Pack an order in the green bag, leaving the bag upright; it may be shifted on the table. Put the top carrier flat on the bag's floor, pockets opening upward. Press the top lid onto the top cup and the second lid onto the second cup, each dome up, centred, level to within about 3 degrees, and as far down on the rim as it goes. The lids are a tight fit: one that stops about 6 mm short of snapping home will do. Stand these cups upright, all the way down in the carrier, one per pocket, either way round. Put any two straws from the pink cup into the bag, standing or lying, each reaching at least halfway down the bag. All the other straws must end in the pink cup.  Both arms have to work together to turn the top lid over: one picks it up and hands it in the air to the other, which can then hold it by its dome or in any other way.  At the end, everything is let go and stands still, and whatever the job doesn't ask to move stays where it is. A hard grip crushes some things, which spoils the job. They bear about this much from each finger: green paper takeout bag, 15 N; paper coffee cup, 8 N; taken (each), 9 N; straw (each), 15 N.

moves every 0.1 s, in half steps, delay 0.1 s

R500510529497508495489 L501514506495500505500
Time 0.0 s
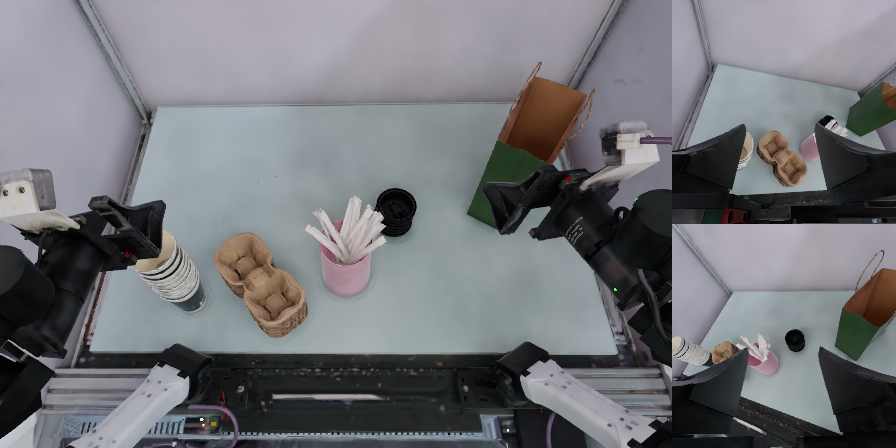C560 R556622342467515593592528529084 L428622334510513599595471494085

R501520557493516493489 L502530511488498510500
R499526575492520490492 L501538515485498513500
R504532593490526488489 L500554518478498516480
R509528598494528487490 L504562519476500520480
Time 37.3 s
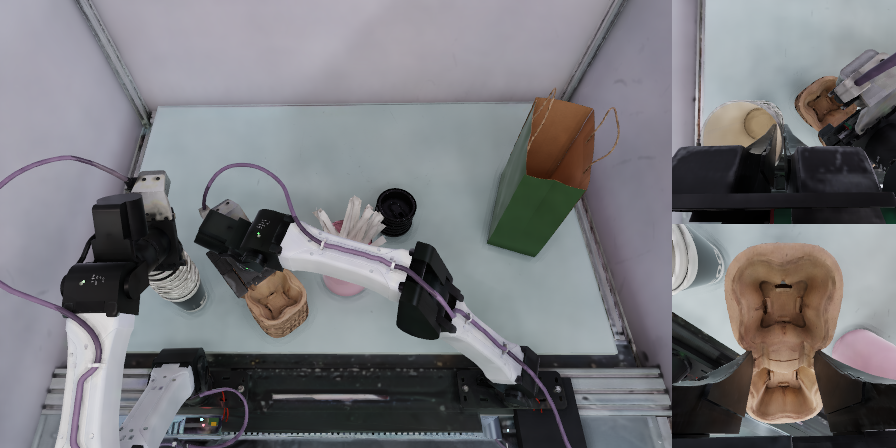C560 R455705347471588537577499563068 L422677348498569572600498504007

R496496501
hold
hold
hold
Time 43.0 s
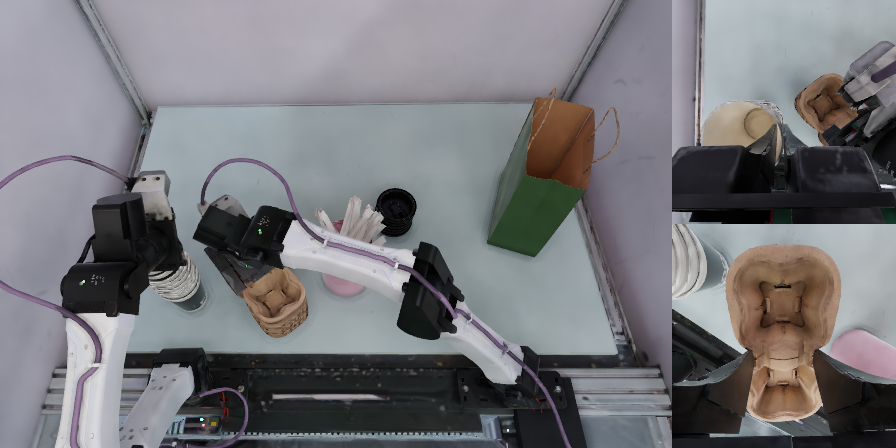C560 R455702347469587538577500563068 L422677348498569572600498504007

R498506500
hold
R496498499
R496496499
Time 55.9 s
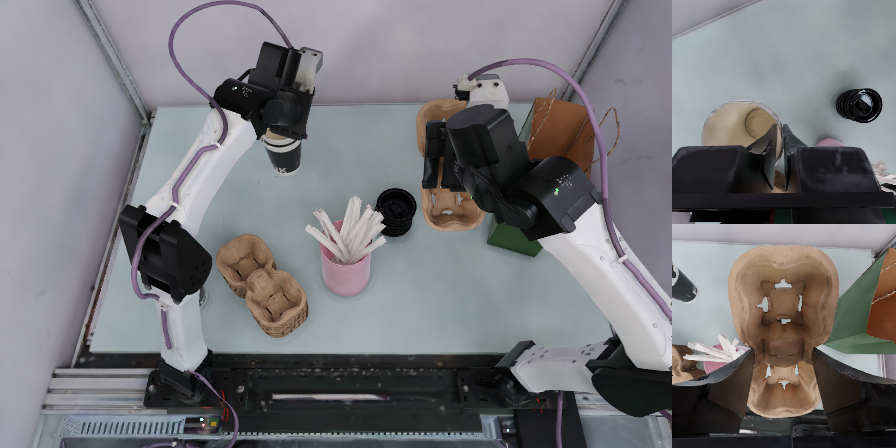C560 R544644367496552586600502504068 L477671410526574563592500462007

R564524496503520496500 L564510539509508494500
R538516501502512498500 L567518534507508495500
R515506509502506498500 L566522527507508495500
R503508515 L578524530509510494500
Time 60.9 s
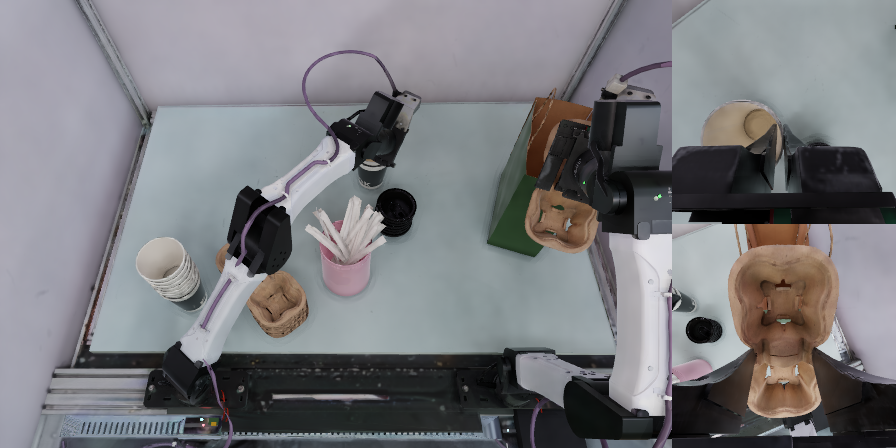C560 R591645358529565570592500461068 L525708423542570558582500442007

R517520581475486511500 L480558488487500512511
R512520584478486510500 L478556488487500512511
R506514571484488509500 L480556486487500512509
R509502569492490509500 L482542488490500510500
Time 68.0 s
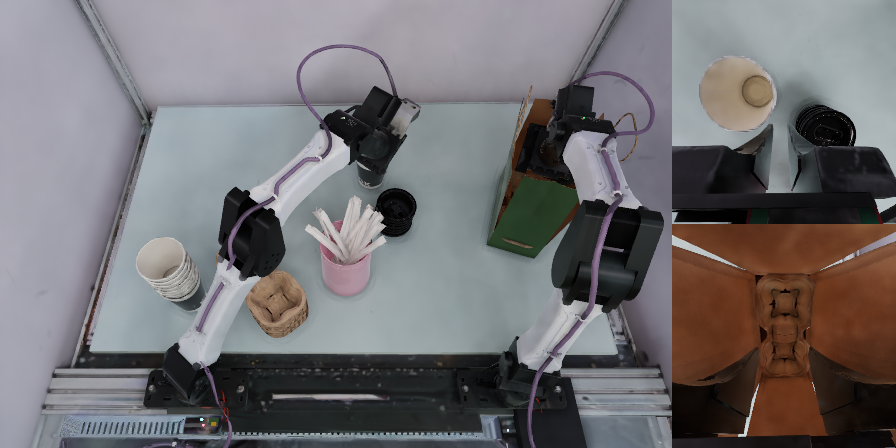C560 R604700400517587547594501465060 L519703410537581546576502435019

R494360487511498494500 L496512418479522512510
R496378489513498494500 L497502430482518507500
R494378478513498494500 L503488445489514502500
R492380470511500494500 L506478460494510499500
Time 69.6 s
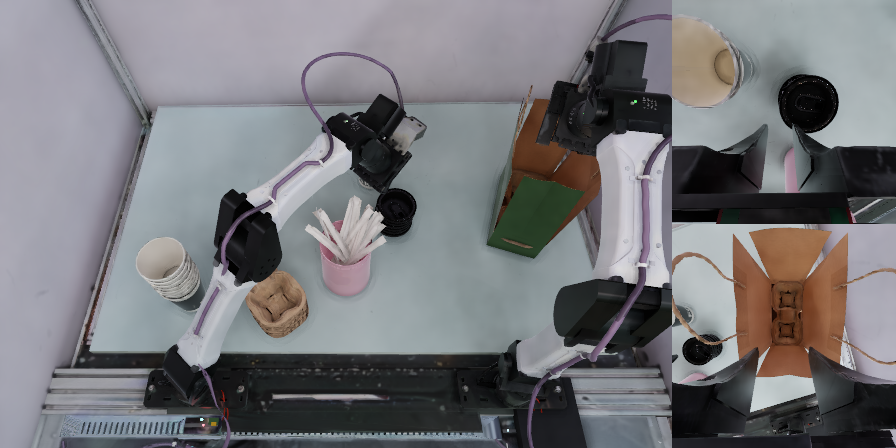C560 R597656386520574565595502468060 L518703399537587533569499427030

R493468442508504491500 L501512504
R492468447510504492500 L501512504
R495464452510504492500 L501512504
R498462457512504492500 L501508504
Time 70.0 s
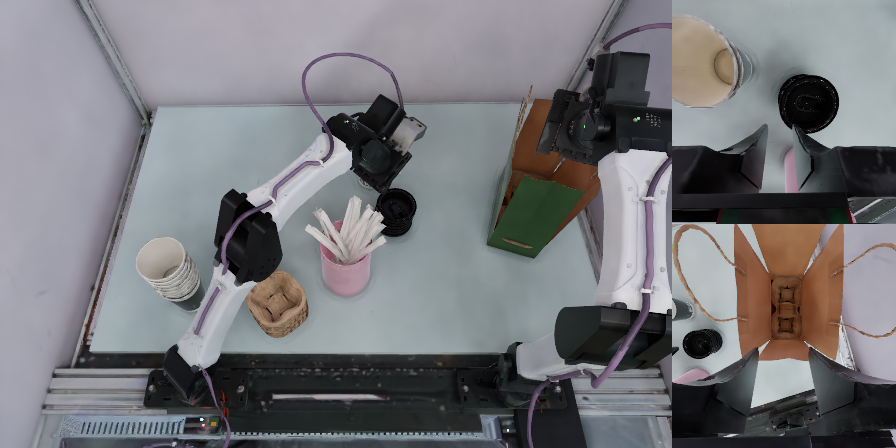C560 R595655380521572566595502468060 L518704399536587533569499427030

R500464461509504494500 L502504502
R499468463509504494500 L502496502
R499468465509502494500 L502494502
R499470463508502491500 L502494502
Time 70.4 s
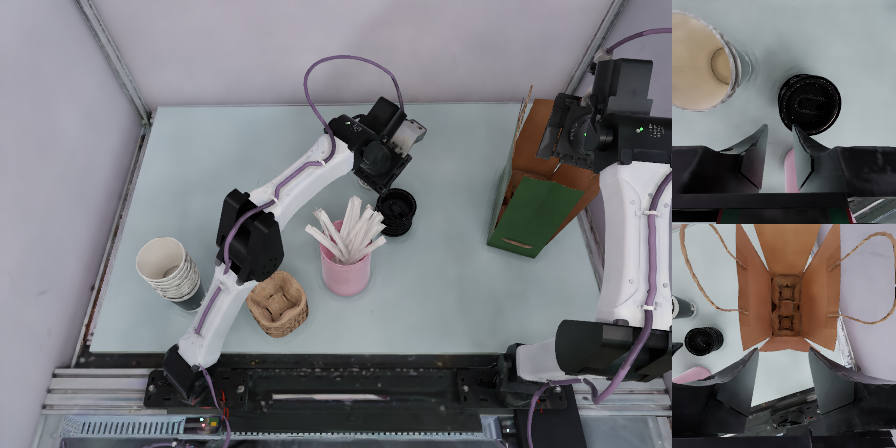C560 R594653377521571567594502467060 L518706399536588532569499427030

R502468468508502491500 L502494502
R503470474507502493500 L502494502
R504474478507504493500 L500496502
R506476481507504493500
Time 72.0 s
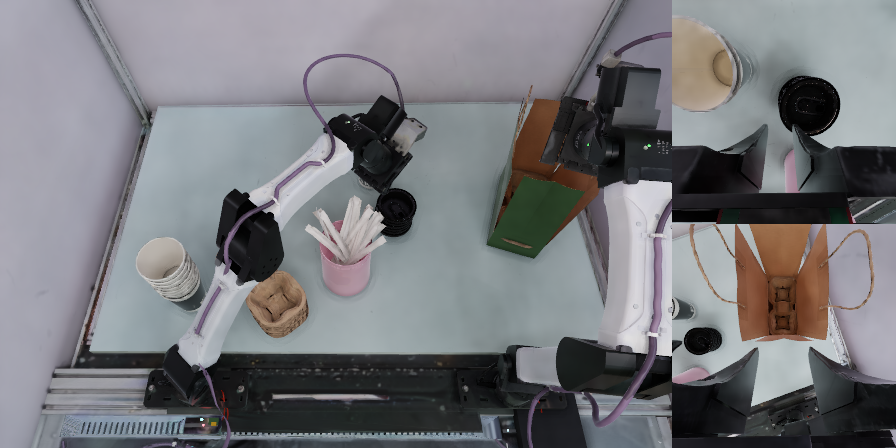C560 R594649372525567569594500466060 L518705399536587533569499427030

R500502502
hold
hold
hold
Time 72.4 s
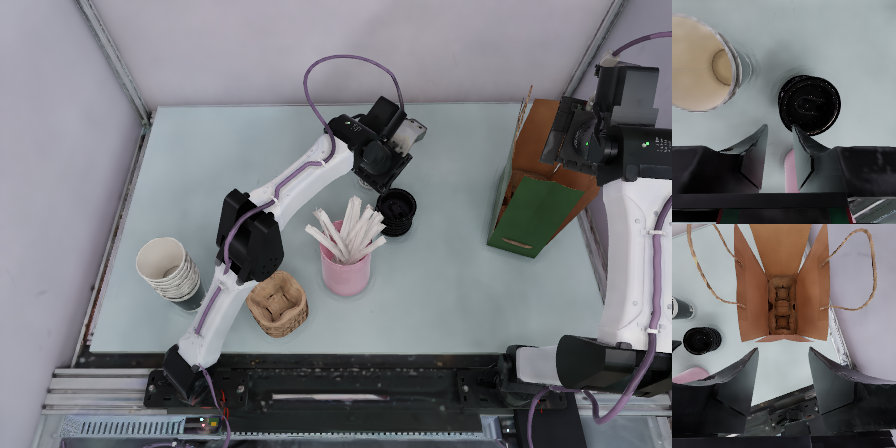C560 R594649373525568569594500466060 L518705399536587533569499427030

hold
L511512508
L519524516
L526534522
L524534521
L514542511
L509536504
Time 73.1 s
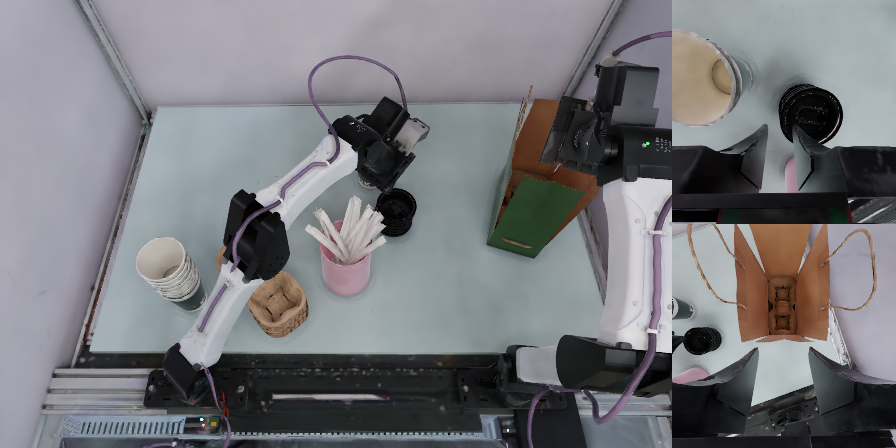C560 R594649373525568569594500466060 L521708401537587533569499427030

L507532504
L506526501
L506522501
L506518501
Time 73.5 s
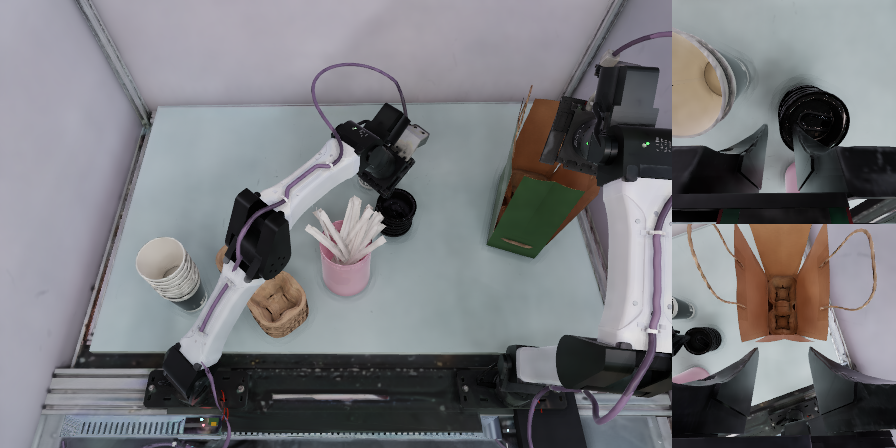C560 R594649373525568569594500466060 L521713402536588532569499427030

L506518501
L506518501
L507508504
L507498504
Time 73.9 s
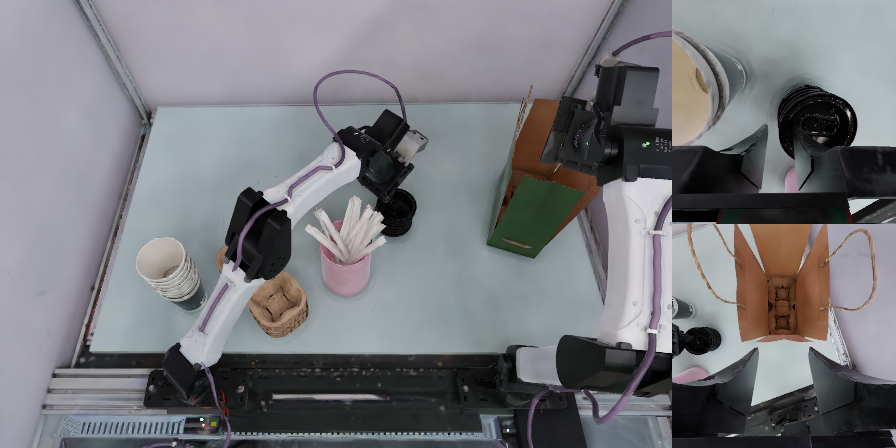C560 R594649373525568569594500466060 L521717401535588532569499427030

L506494501
L504496499502500498495
L502496498502500498495
L503496496500500500494
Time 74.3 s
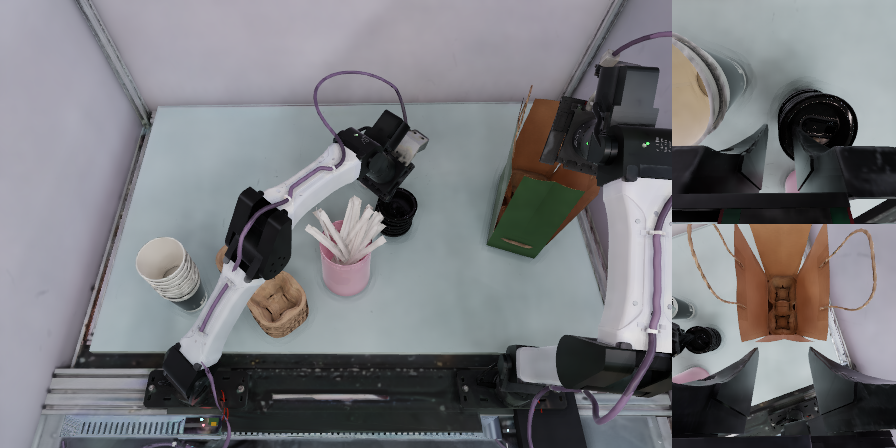C560 R594649373525568569594500466060 L521717402536587533569499427028

L501494496500500500494
L500496498500500500494
L498496498500500500494
L498496500500500500494
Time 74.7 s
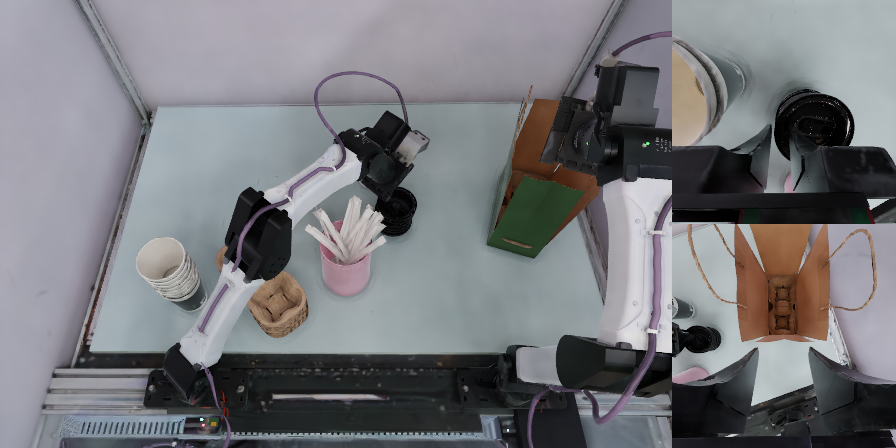C560 R594649373525568569594500466060 L522717402537587533568499427020

L498496500500500500494
L498496500500500500494
L498496500500500500494
L498498500500500500495
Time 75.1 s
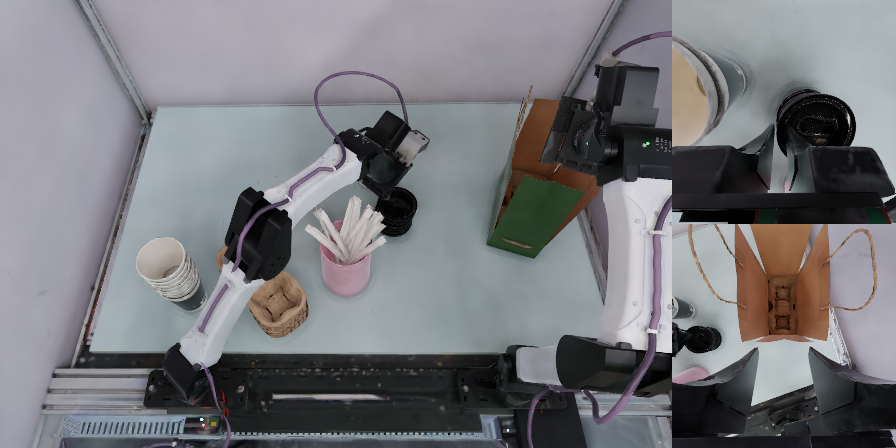C560 R594649373525568569594500466060 L522717402536587533569499427013

L498498500500500500495
L498498500500500500495
hold
L498498498498500500507
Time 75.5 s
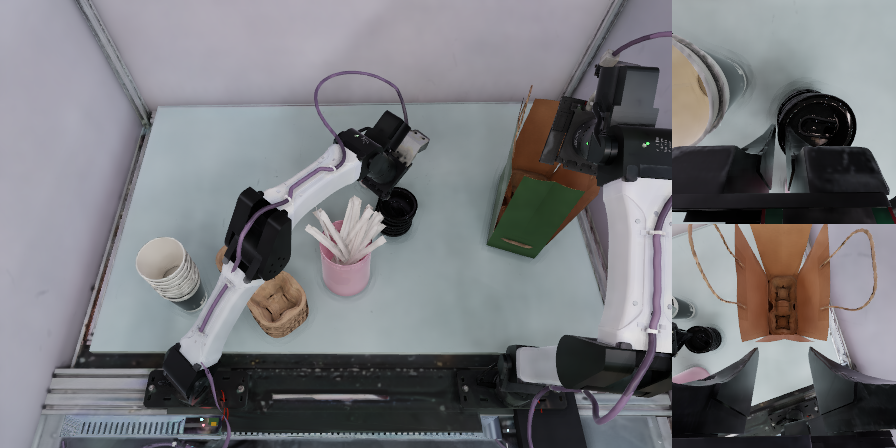C560 R594649373525568569594500466060 L522717402536587533569499427011

hold
hold
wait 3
L499472496
L499442496
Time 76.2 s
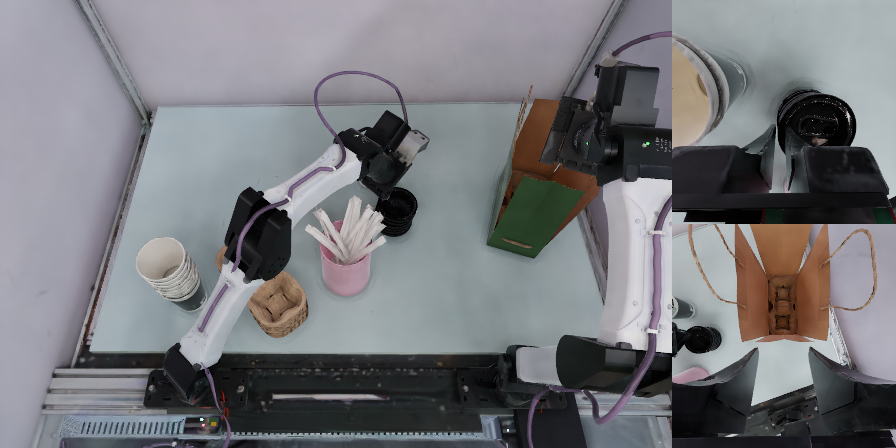C560 R594649373525568569594500466060 L521717402536587533569499427011

L501414496505498493500
L506400499511496484500
L501438494507496487500
L514442503511492476500
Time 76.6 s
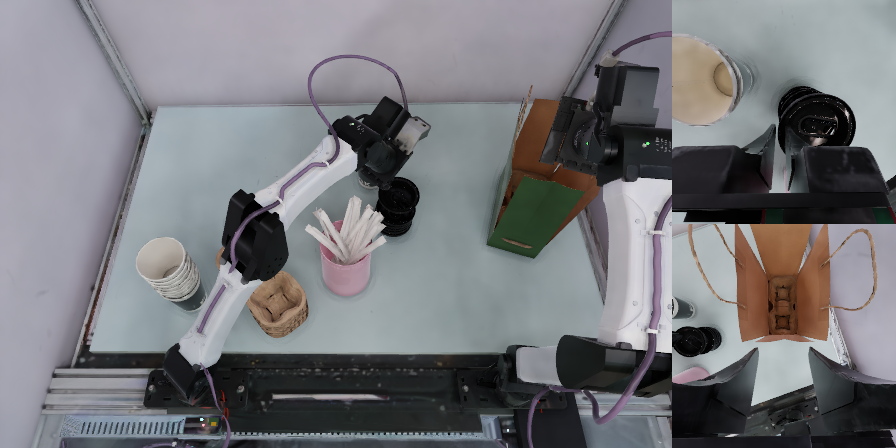C560 R594649373525568569594500466060 L521705401538585535569499428011

L533440517517490465500
L548438524523488454500
L562422535531488445500
R491472502504496499500 L560414536532490443500
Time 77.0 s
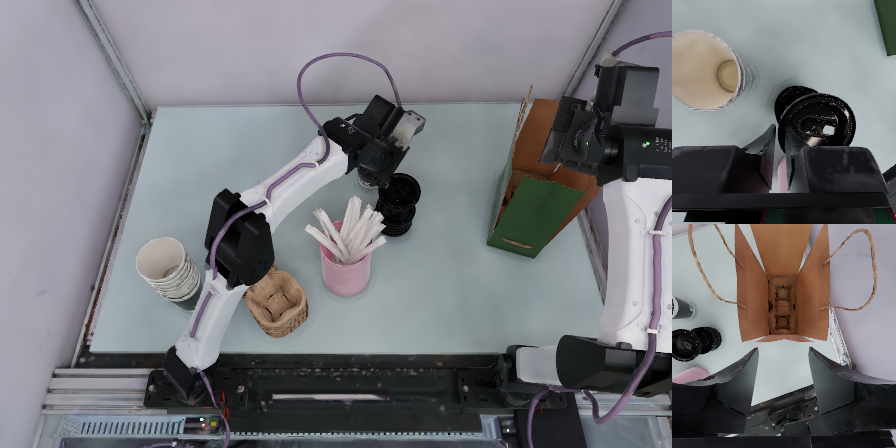C560 R594649373525568569594500466060 L521700400544580540572495431011

R483442505508492500500 L559410534531492445500
R474418507513488498500 L554412527531494447500
R478444510504488499500 L546430523525496458500
R470464508498486500500 L539432518522496460500
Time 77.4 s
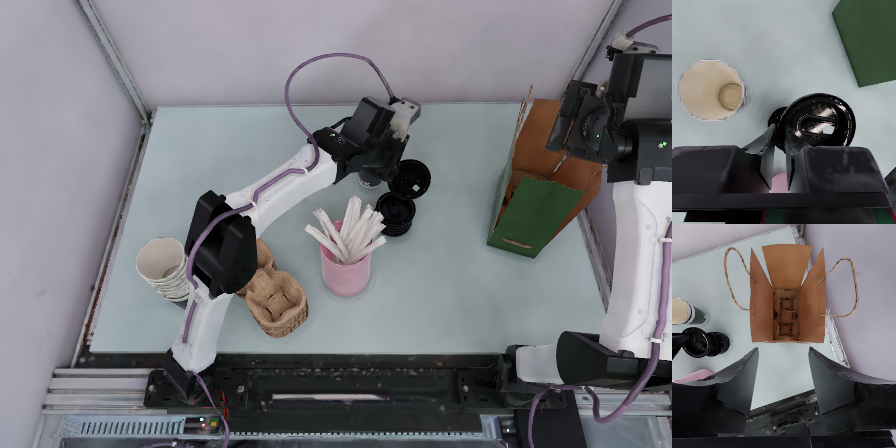C560 R592637373523560576595502469060 L525693402556566550574487434011

R464470509494482499500 L540426514522498460500
R455456511498478498500 L535426507523498458500
R466468509498484500500 L533430509521500463500
R458496526494480499495 L531422506522500462500
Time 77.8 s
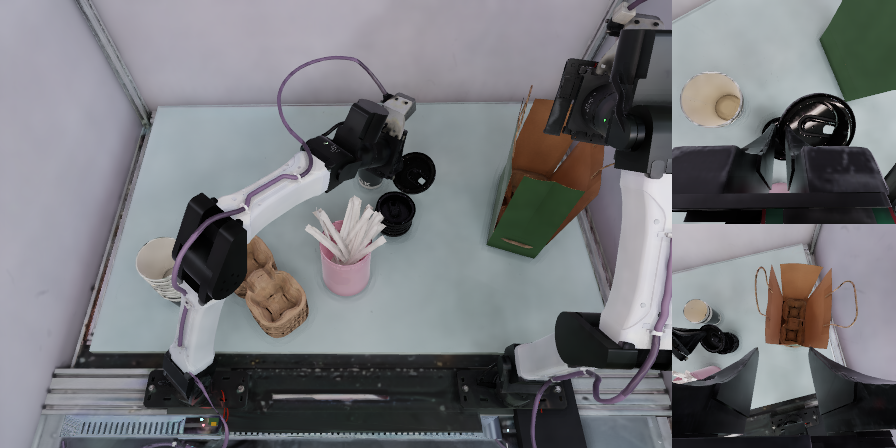C560 R586627374517556581597503477060 L527688402562556555574482435011

R446522544488476500495 L530420504525500458500
R430530566486468497494 L525422497523500456500
R446528557488476498494 L525430499521500463500
R452534558488478498495 L523420496522500462500
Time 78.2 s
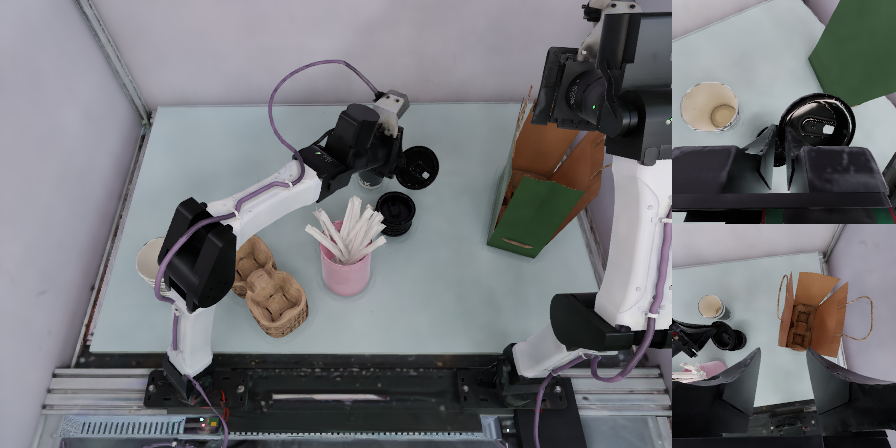C560 R579626379508557582599502489053 L528683401568545559572476435011

R452540556490478498494 L520416492524502460500
R442540566490474498495 L511420484523502458500
R450536559492478498495 L513426488521502463500
R448542567494480499494 L511418488522502460500
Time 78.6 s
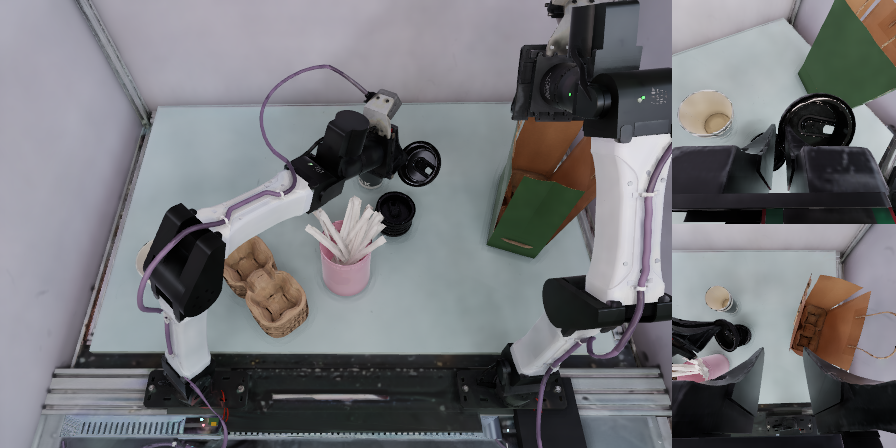C560 R572630385500562579600500499046 L528677398572533562570471434011

R444546564496480499494 L509416484522504460500
R435548569498478500494 L503418474523504458500
R447544561498482500494 L506426479521504463500
R448554569496482499494 L503420476522504462500
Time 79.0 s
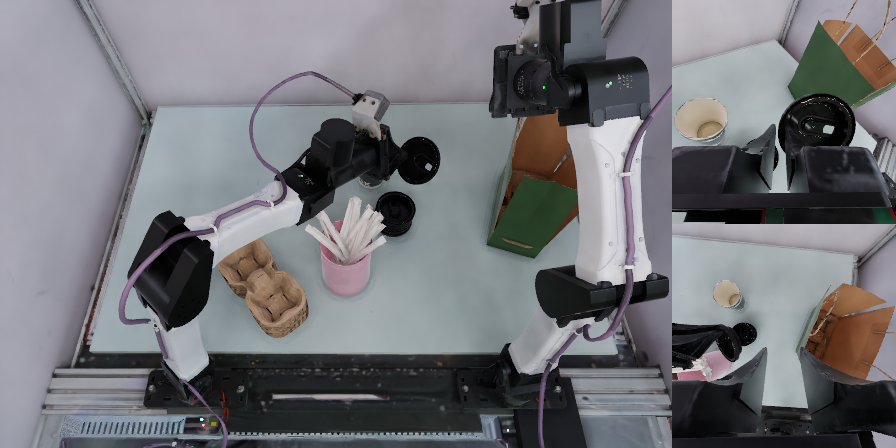C560 R565635391493564577600500509038 L527671395575520563566465433011

R447560571496482499500 L500418471524506460500
R436566575496480501500 L493420464523506458500
R447558563496484501500 L496428471521506463500
R446562565496484501500 L491422466522506462500
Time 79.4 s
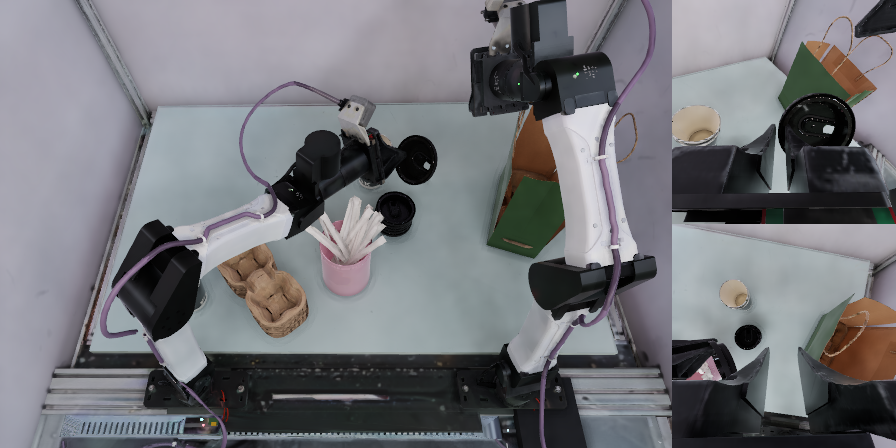C560 R558642398487566574599500517034 L525665391577507563560461430011

R447564563498484500500 L485422460524506460500
R439572570498482500500 L478426449523508458500
R448564559498486500500 L483432460521508463500
R449570561498486500500 L480426455521508463500
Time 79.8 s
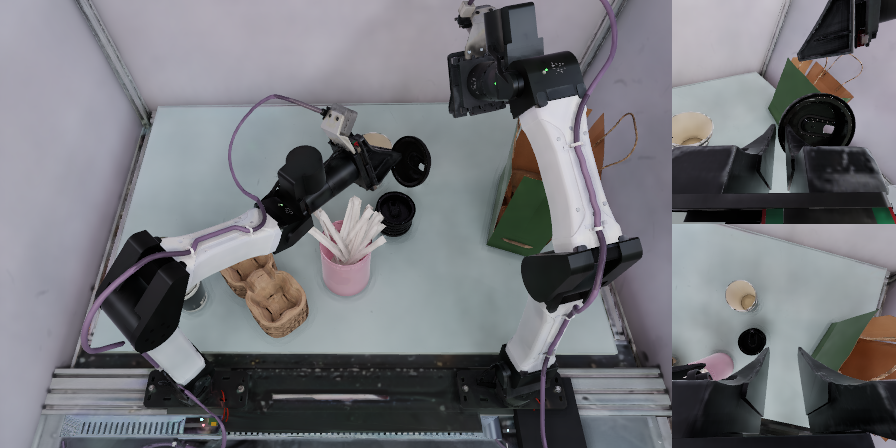C560 R551649404482568572597500524034 L521660386578493562554457427011

R451572562500488502500 L475428450524508462500
R446578565500486502500 L465434440522510460500
R454568558500488502500 L475440450521508465500
R454576558500488500500 L472434448521510463500
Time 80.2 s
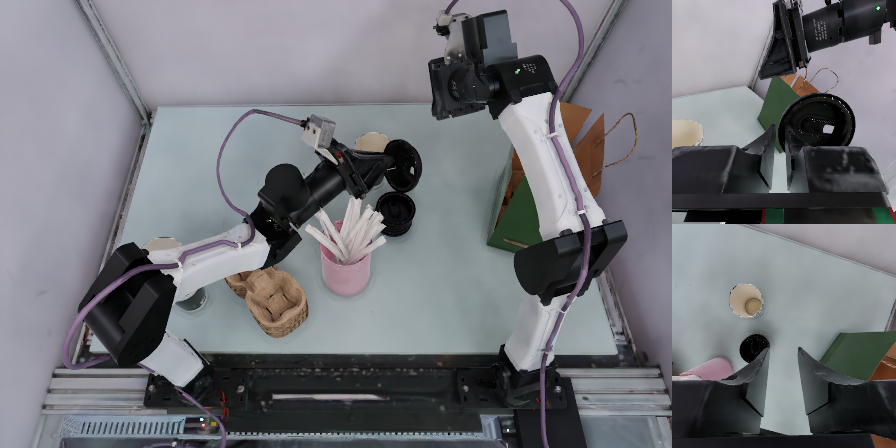C560 R545657410479568570596500529034 L517654379578479559546455424011

R454580556500490500500 L467436442521510463500
R450588557502490500500 L457442430522510462500
R455576550502490502500 L466448444521508467500
R456584546502490502495 L481452464517506475500
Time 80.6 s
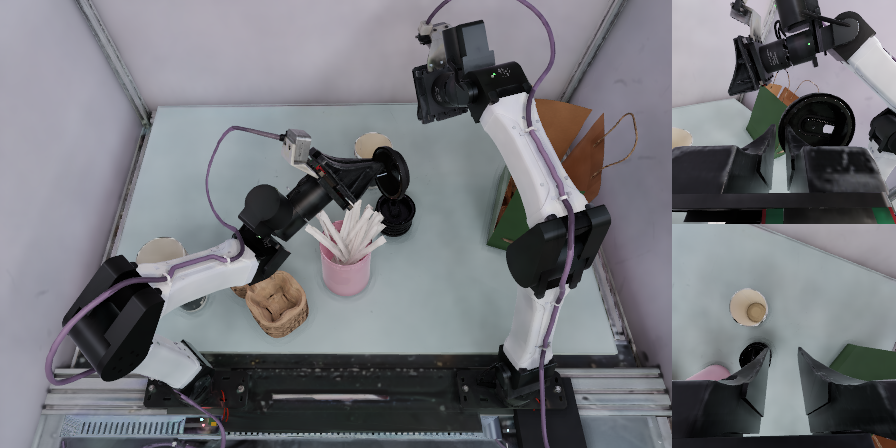C560 R540666416476569568594500533034 L512649372576465555538454420011

R458584547502490502495 L493464482513504484500
R456590546504490503494 L500482490508504489500
R459582541502492500494 L504490493505504493500
R463580533502492500495 L503492495505502493500
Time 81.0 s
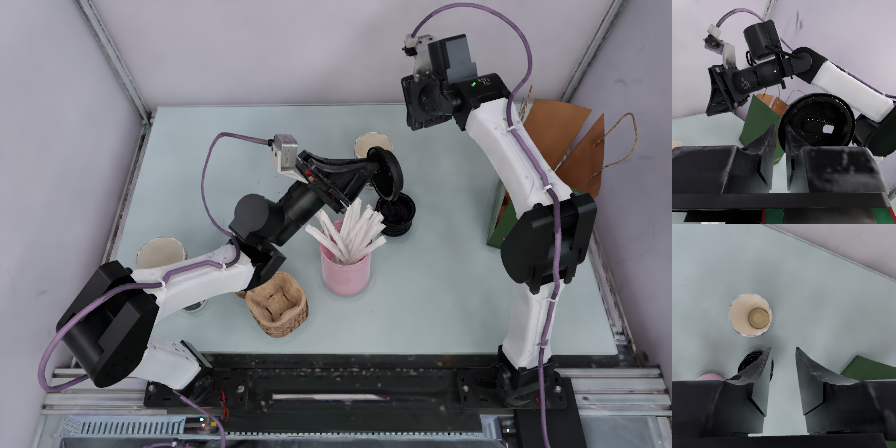C560 R536676420474569567593500536027 L510644369574458553534456417011

R466568528502492500494 L503496496505502495500
R471562523504494503494 L504502499
R473560521502494502495 L505510503
R476560518 L507516505
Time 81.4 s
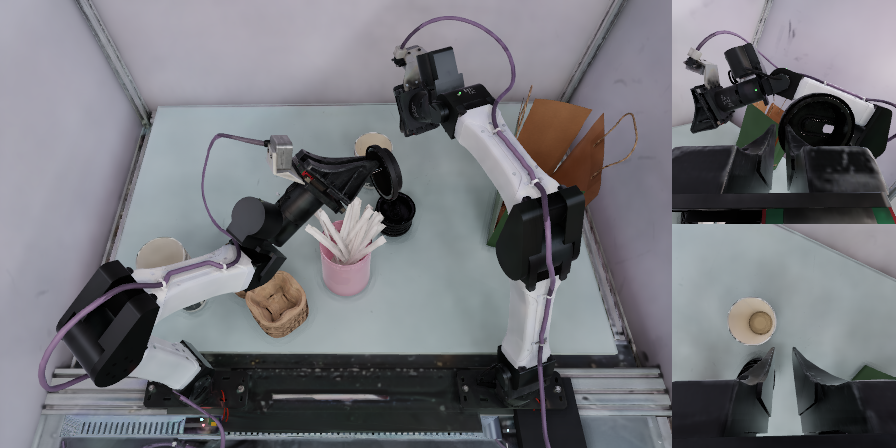C560 R533683423472568567592500539019 L510641368572453550531458415011

R478552518 L505516505
R479550514 L504510503
R479552512498494500500
R482554511498494500500
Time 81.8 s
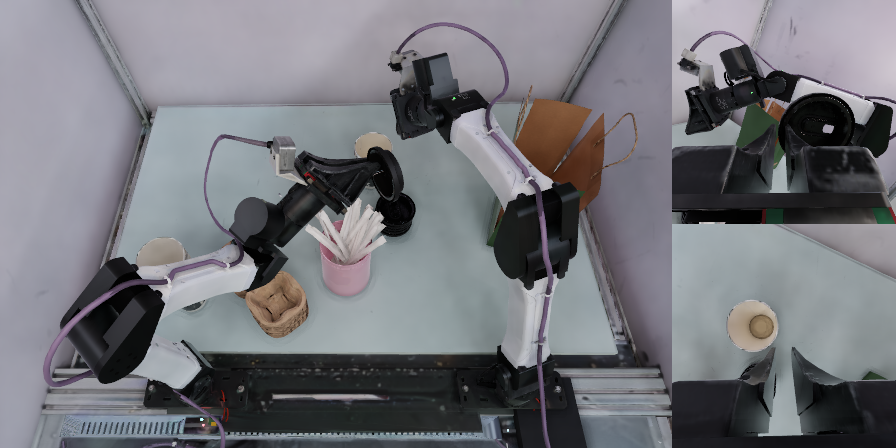C560 R531686424471568568592500539018 L510643368573454551532457415011

R482554511498494500500
R484550507
R487544506
R487538506
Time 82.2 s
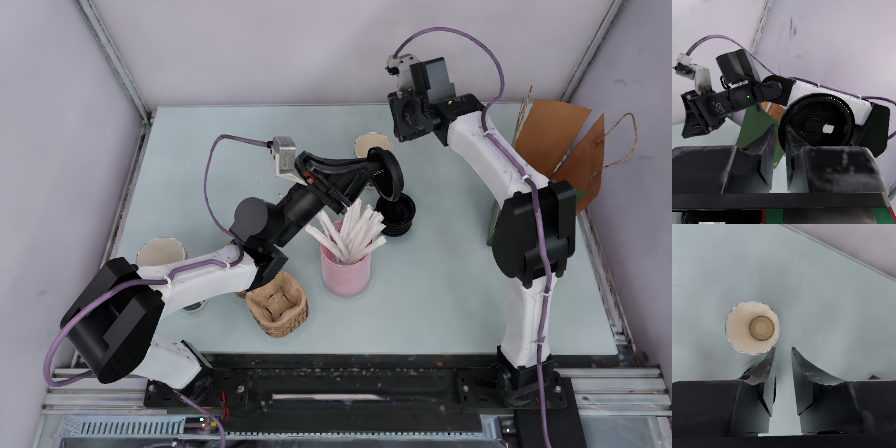C560 R530688425470567568591500540018 L510643368573454551532457415011

R489536504
R489536504
R489536504
R489534502
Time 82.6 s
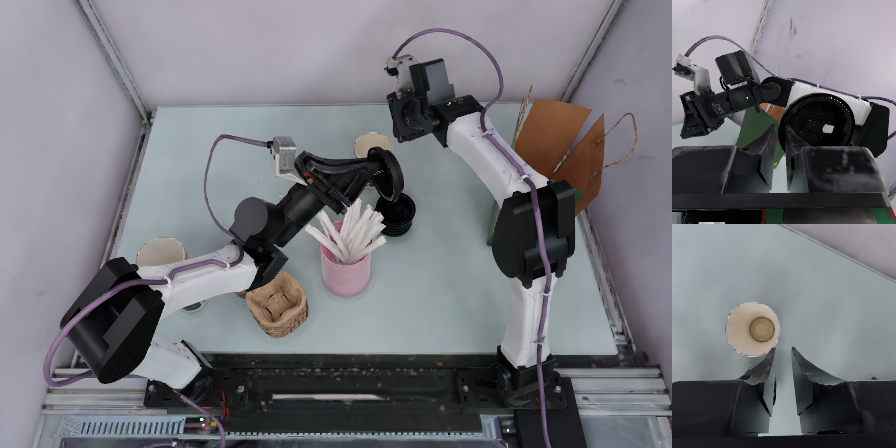C560 R530689425470567568591500541018 L510643368573454551532457415011

R494524501
R498510502
R500496502
R502492502
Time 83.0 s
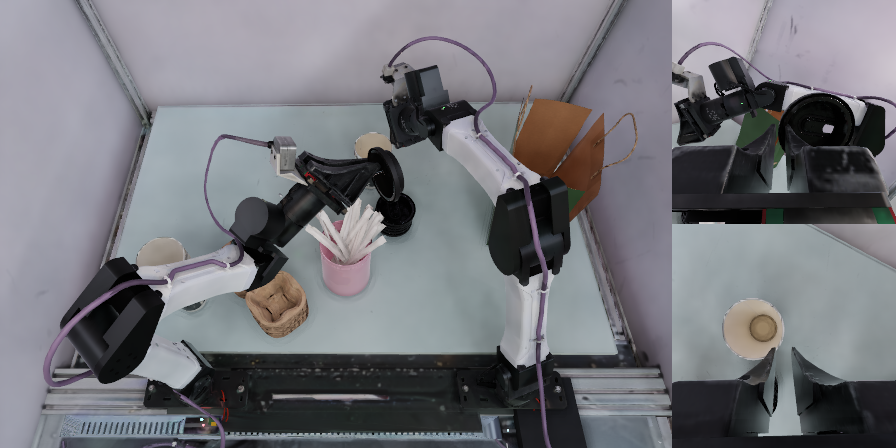C560 R528694425469569566591500542018 L511643368573454551532457416011

R502492500
R502494500
R502494500
R502494500
R502494498
R502494500
R502494500
R502494500
R493508515
R486520528502500502500
R482528537504502503500
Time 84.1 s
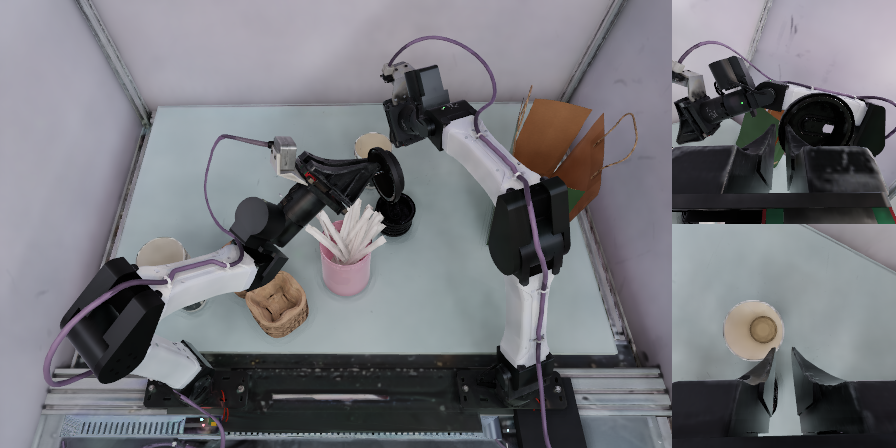C560 R528694426469568566591500542018 L511643368573455551532457416011

R482538539
R483534535
R484514529
R487506524507502504500
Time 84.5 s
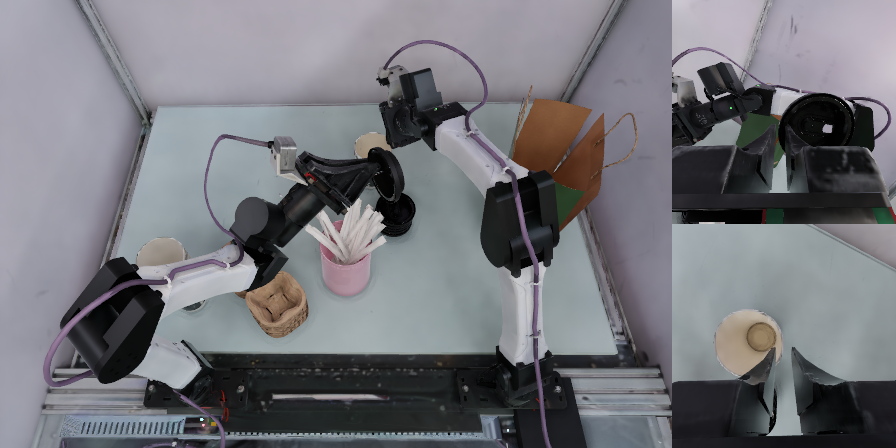C560 R527700430469569565591500542018 L511643368573455551532457416011

R489504516507502504500
R489510514505500503500
R492520509
R493532505
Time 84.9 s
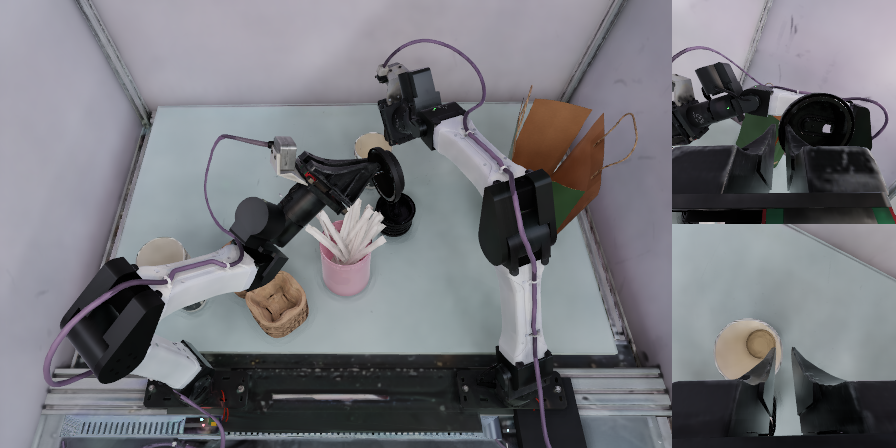C560 R526699432468566568591500542018 L511643368573455551532457416011

R493538503
R494538501
R494532501
R494528499498502500495
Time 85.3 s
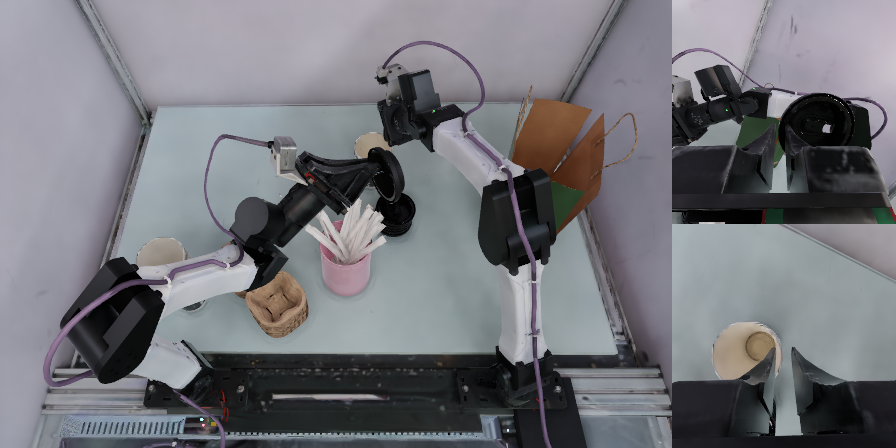C560 R526701433468566568591500542018 L511643368573455551532457416011

R496526499498502500495
R496526499498502500495
R496522499498502500495
R496520499498502500495
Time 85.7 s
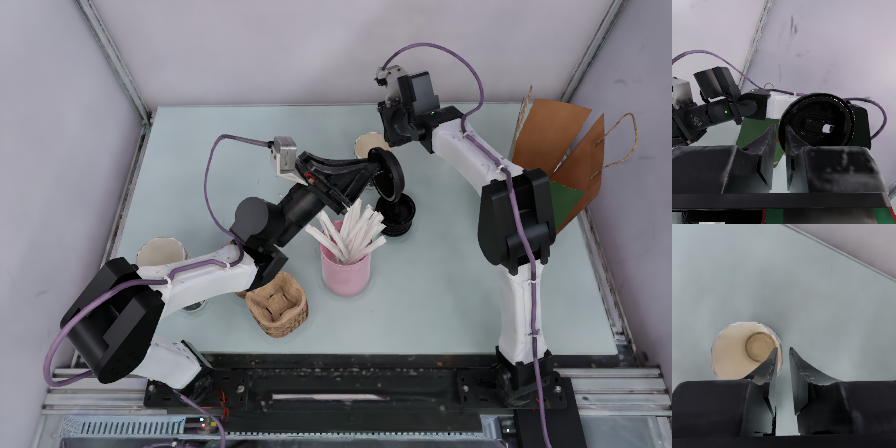C560 R525702433468566568591500542012 L511643368573455551532457416011

R498516500496500499495
R500510498
hold
hold
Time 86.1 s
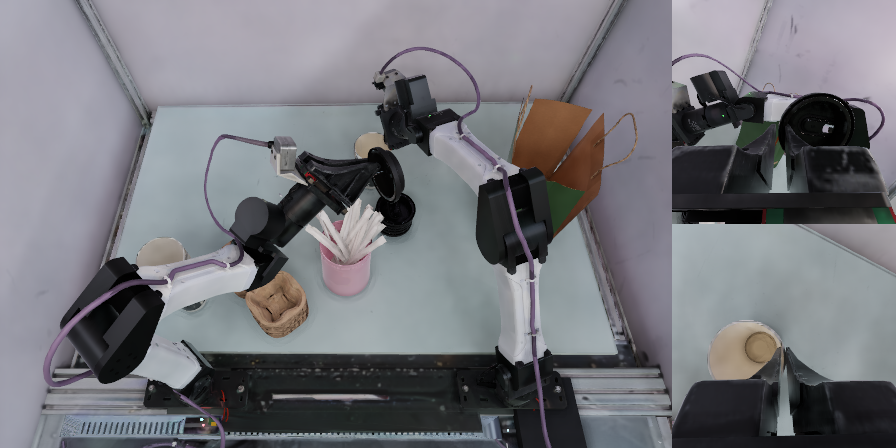C560 R525704433468566568590500543005 L511643368573455551532457416011

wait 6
R502476498
R502452498
R502428498
R502414500
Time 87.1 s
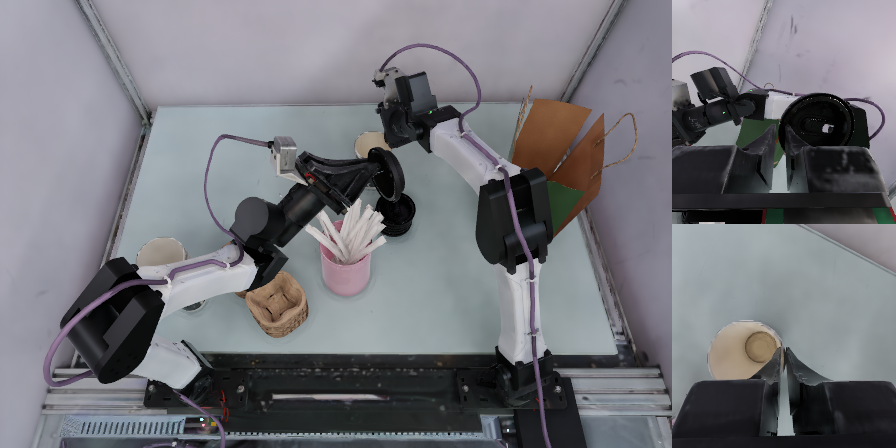C560 R525701433468567567590500543005 L511643368573455551532457416011

R503410496
R504414493
R504416489
R507420487494502499500
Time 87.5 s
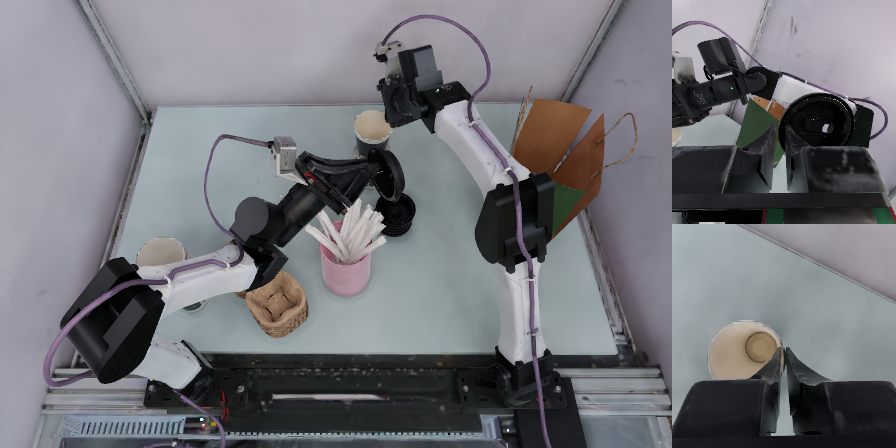C560 R524685434467564569590500543005 L511643368573455551532457416011

R507452485493502496500
R507484483491500496500
R507512483489500496500
R504518489493500496500
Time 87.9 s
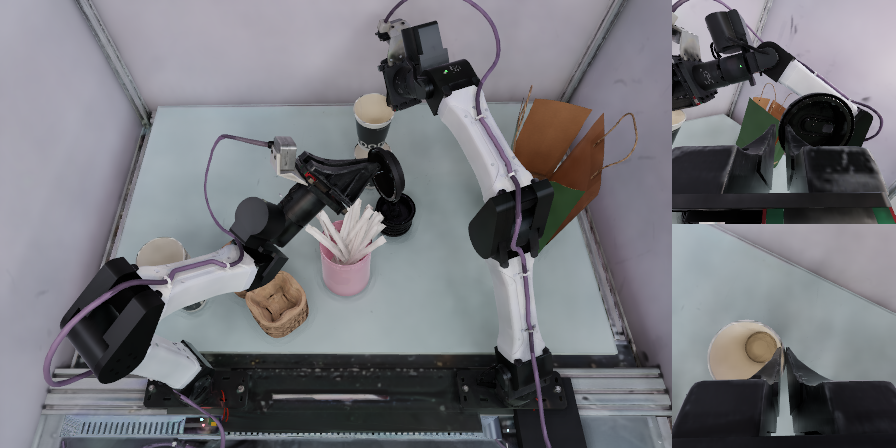C560 R524675433467564569591500542005 L511643368573455551532457416011

R503510496
hold
hold
R500492500
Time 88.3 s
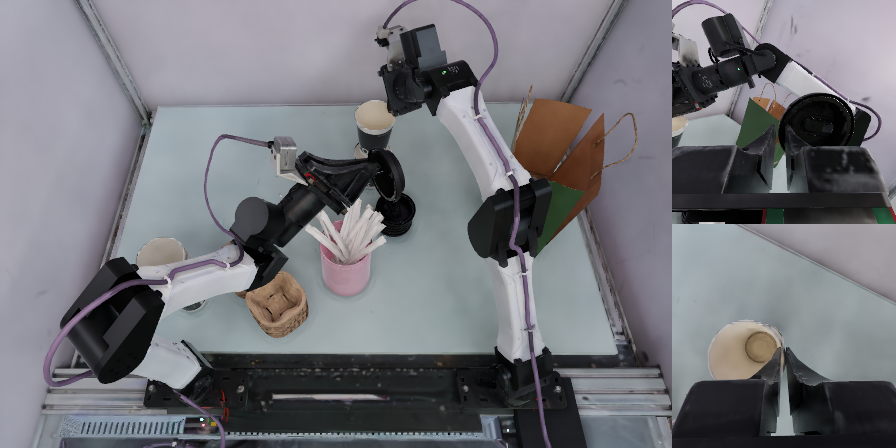C560 R525678432468567567591501542005 L511643368573455551532457416011

R500490502
R500486502
R499482504
R499480504
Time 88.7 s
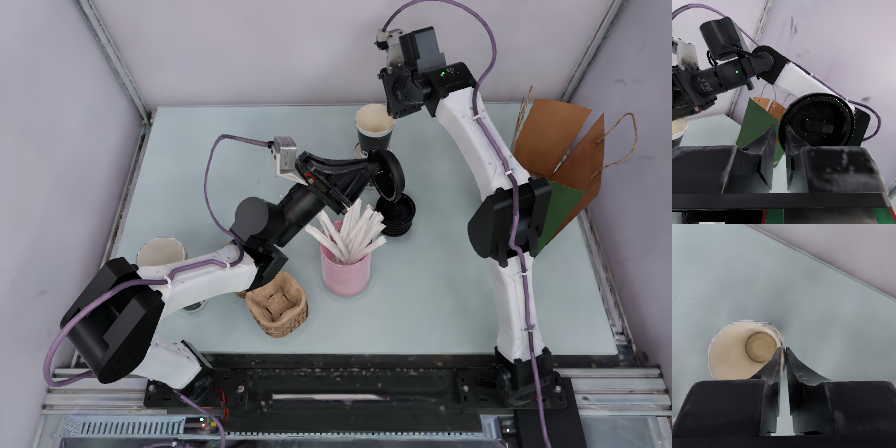C560 R525680432469568566591501542005 L511643368573455551532457416011

R500478502
R500480502
R500482500
R500484498
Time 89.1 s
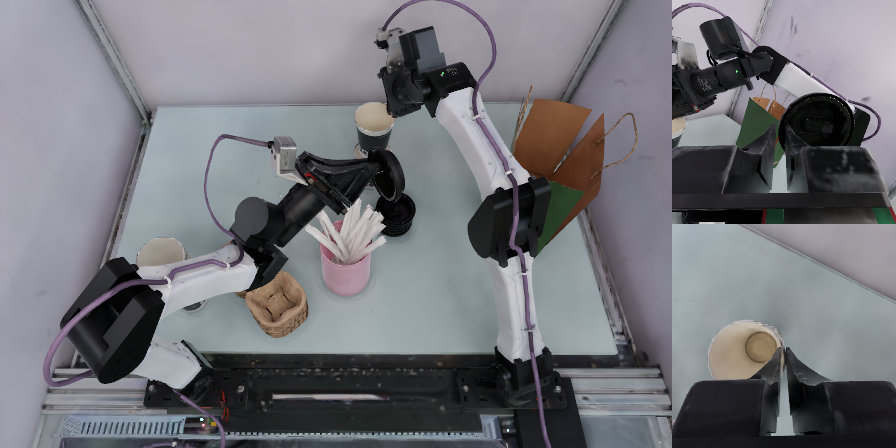C560 R525679433468568567591501542005 L511643368573455551532457416011

R500484498
R502488498
R500494500
hold
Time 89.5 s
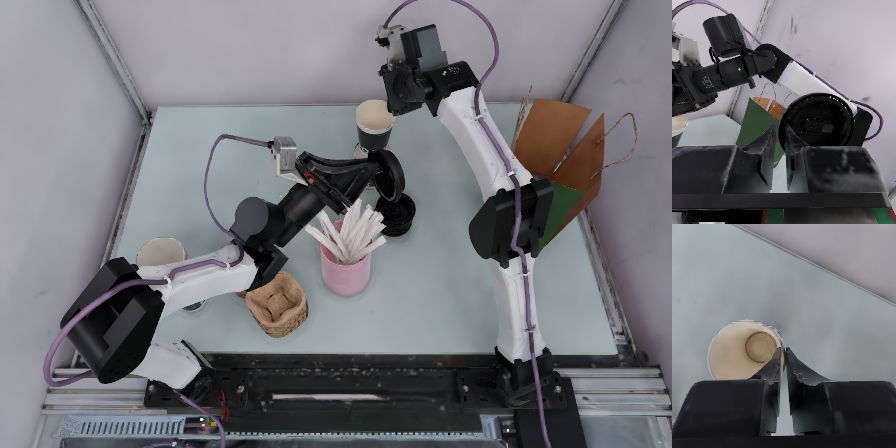C560 R525677432468566568591501542005 L511643368573455551532457416011

hold
hold
R518492481
R538478461
R554468441498500500500
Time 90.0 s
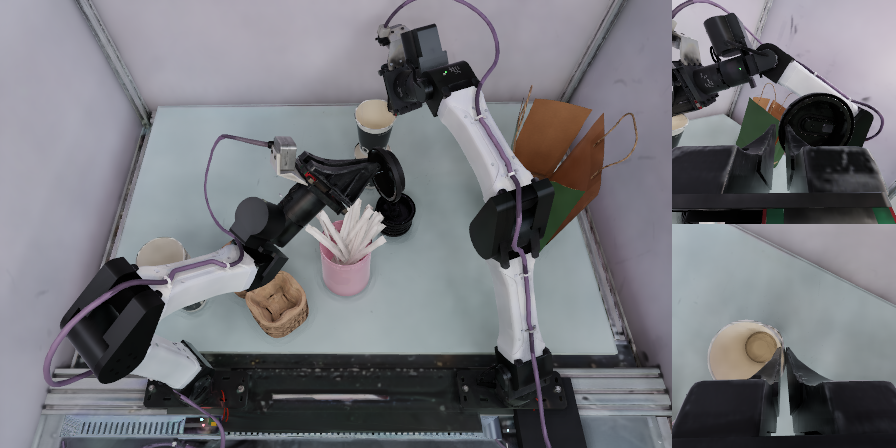C560 R525677431468567567591501542005 L511643368573455551532457416011

R543462456
R549464459
R548488452
R554514435491496496500
